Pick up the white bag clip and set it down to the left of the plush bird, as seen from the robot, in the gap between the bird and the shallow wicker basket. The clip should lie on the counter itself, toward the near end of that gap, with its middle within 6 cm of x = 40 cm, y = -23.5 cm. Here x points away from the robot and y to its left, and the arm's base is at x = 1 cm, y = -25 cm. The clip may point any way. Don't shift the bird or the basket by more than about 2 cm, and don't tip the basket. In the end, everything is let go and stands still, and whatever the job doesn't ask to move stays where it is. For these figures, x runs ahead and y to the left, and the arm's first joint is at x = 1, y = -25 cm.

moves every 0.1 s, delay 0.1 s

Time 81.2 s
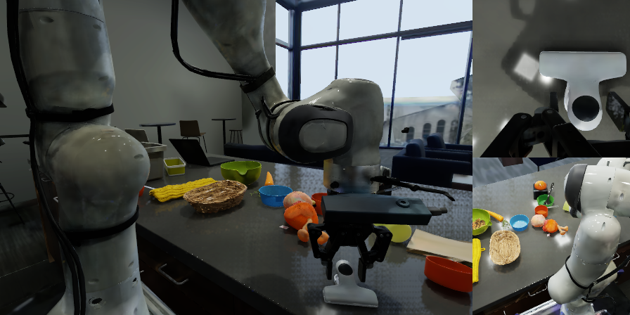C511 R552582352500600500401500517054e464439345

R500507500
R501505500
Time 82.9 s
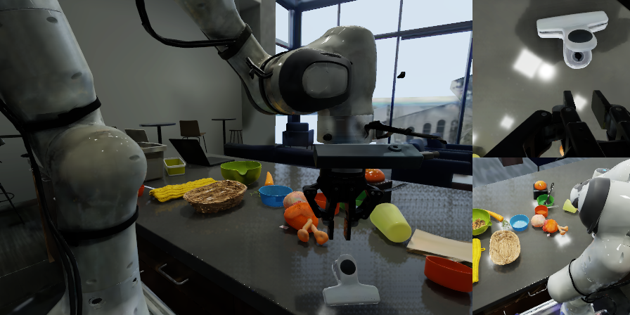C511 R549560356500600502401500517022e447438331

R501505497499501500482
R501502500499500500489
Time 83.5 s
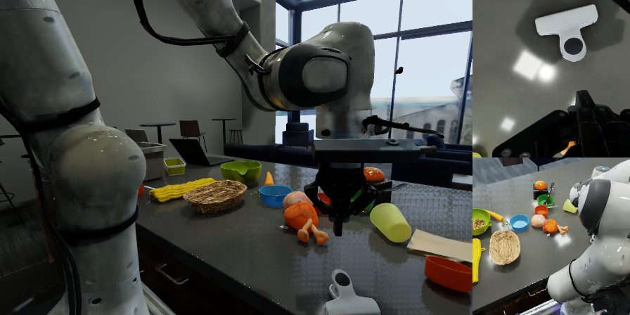C511 R549560356500600501402500518000e447438331

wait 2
R499501491500497500540
R498502483500495500540
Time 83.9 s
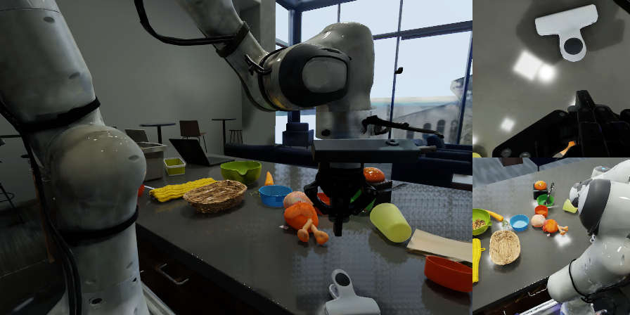C511 R549560356500600500401500517001e447438331

R496506478501492500540
R495509481501490499540
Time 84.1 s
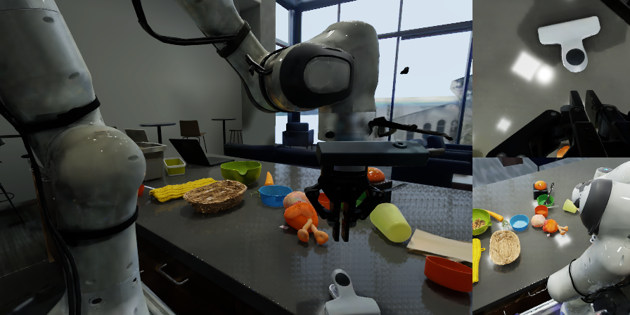C511 R549561352499600500401499512017e446438330

R497515486500490499532
R498518489500490499523
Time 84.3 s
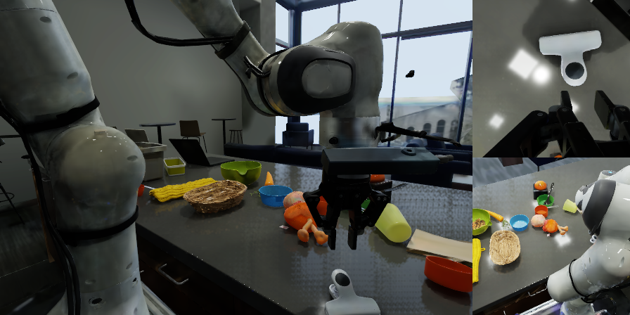C511 R548563348500600500400500505036e446438329

R500521494500491500513
R501522497500493500500
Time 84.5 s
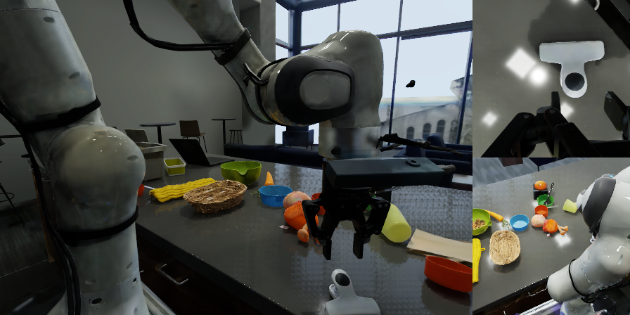C511 R547567346500600500400500498052e448438330

R501522500501497500500
R501521501
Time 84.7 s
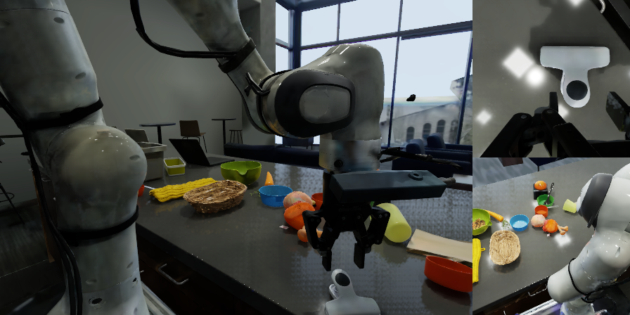C511 R548571345499600500400499494054e451438332

R500513501
R500511501
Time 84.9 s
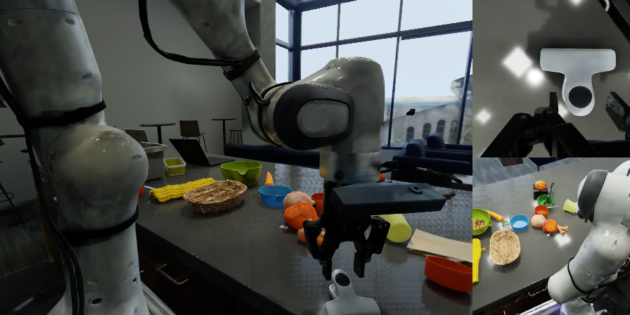C511 R548575345499600500400499494054e454438334

R500511501
R500514500
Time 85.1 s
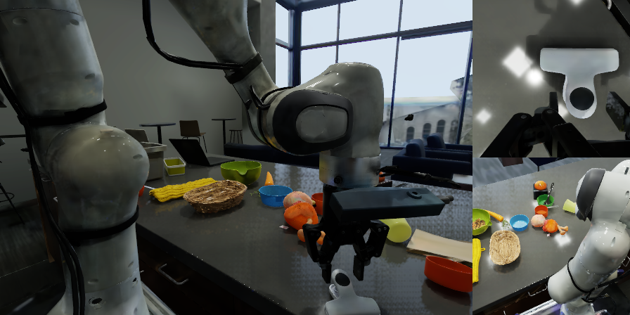C511 R548577345499600500400499494054e456438336

R501509501
R501506501
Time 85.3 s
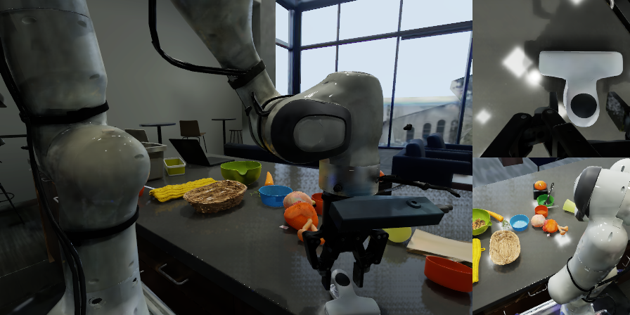C511 R548580345499600500400499494054e458438338

R500506500
R500508501
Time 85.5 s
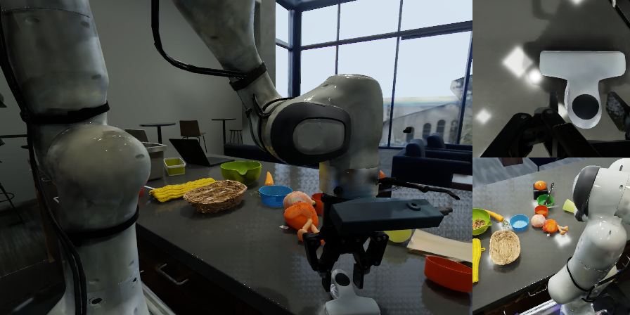C511 R548580345499600500400499494054e459438339

R500509502
R500507501
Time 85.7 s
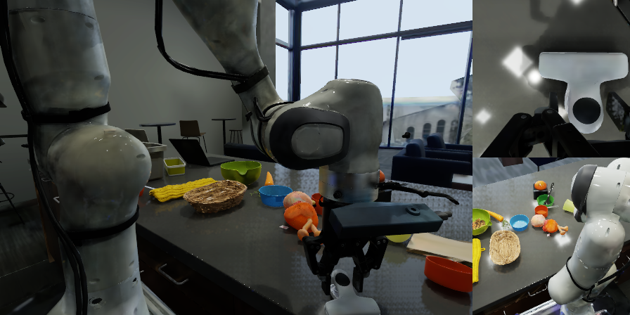C511 R548582345499600500400499494054e461438340

R500506500
R500503500500500499460
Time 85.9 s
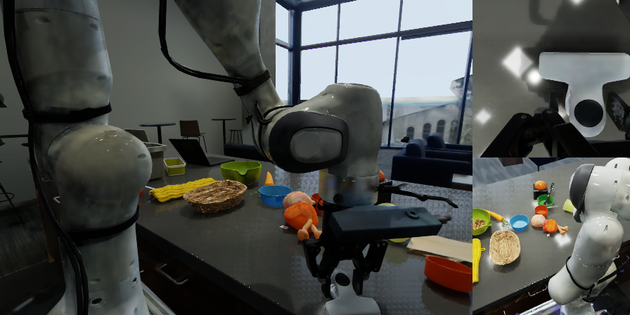C511 R548583345499600500400499494054e462439341

R500501501500499499460
R499501500500500500460
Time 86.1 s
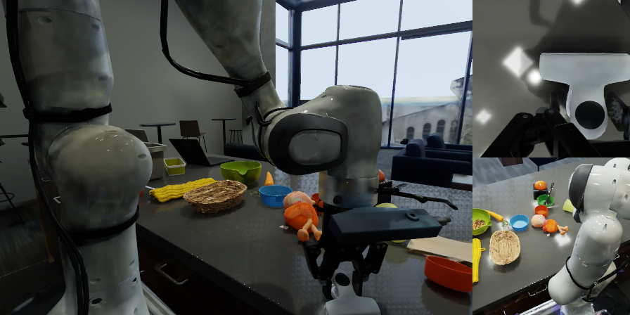C511 R548584345500600500400500493046e462439342

R499500500501500500460
R500500500501500500468
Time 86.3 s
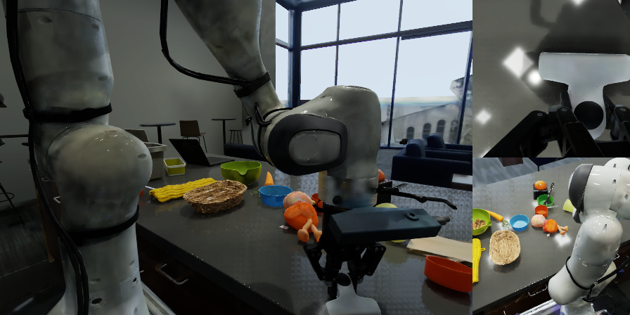C511 R548584345500600500400500493032e462439342

R499500500500500500469
R499501500500500500469
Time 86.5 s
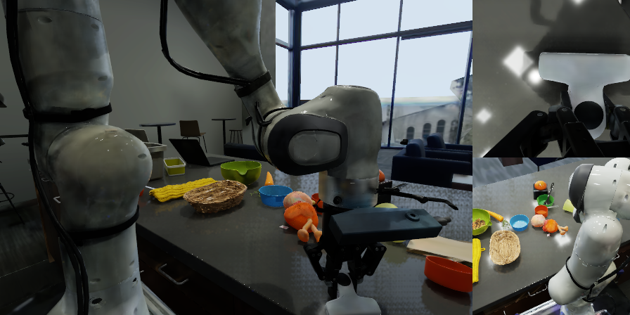C511 R548584345500600500400500493032e462439342

hold
hold
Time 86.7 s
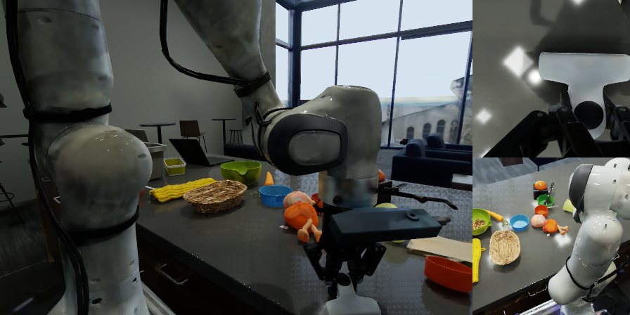C511 R548584345500600500400500493032e462439342

hold
R499491500
R499482501
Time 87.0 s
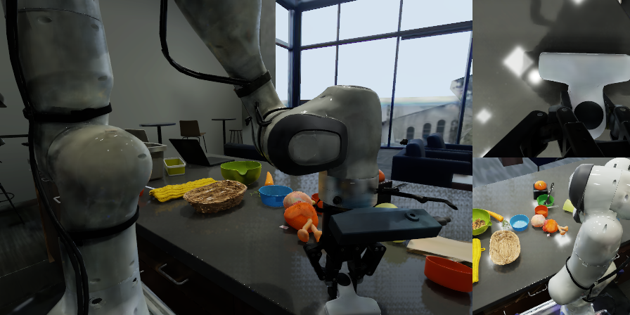C511 R548584345500600500400500493032e462439341

R499463502
R499452503
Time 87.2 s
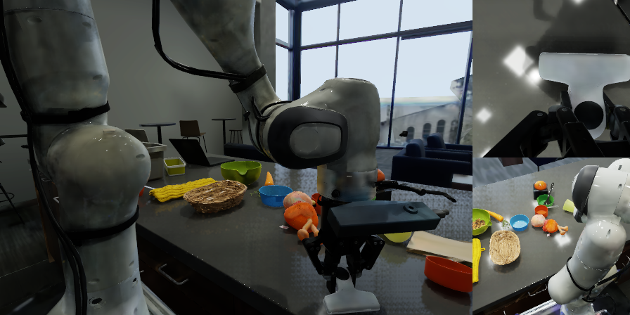C511 R547579346500600501400500493032e457438337

R495449508
R492452513
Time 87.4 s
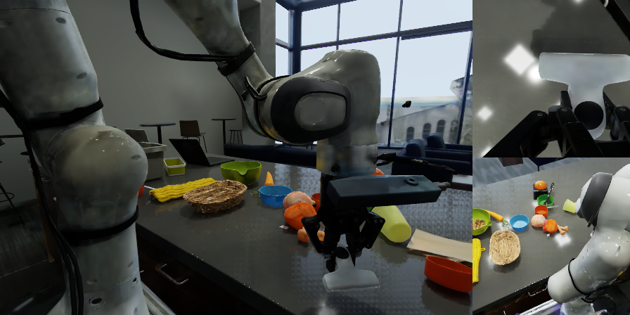C511 R547569347500600501400500493032e449438330

R495474509
R499491501
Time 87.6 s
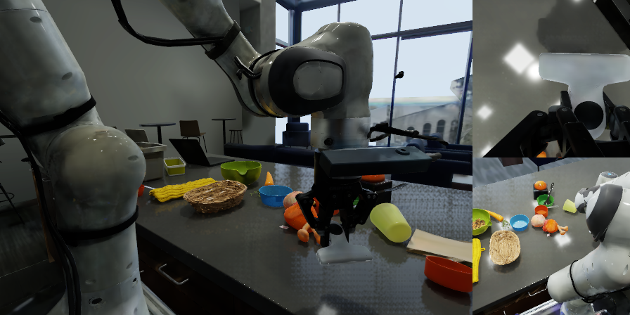C511 R545561350500600501400500493032e442439326

R502503496
R503500499
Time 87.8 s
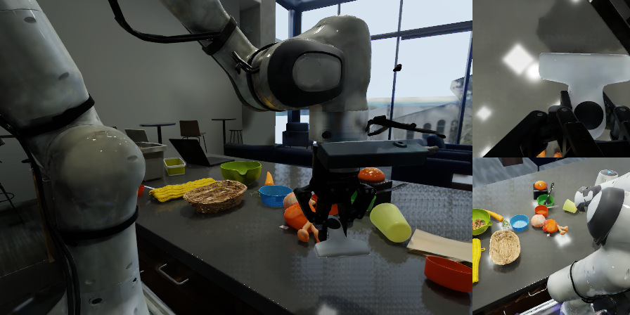C511 R544560350500600501400500493032e441439325

R502497499
R502498499
